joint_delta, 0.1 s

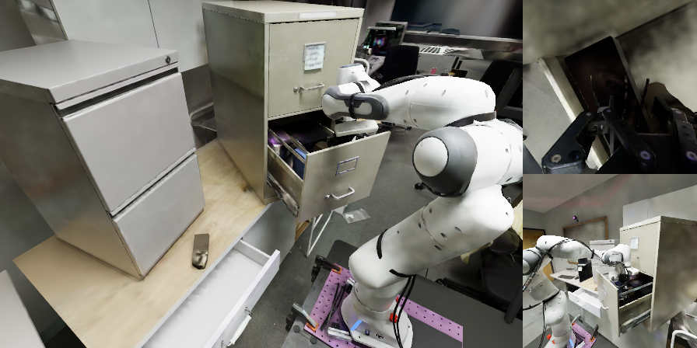R joints -29 -21 -18 -126 -14 104 13, 257 -362 289, -12 -6 -99, 82 55 -13, 53. Camera 72 529 839, 43 -67 -60, -84 -54 0

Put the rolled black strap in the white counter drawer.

R500490498486497514501500
